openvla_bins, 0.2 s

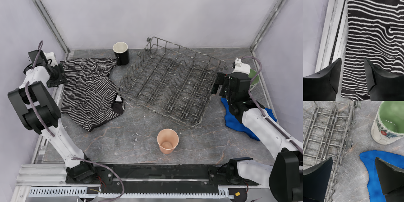R 341 -64 842, 21 -49 84, 97 22 -11, 88. L -478 -97 971, -15 -6 99, 95 -28 12, 45. Camera 858, -3 -49 -87

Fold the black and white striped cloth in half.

128 128 128 128 128 128 255 129 134 134 121 130 128 132
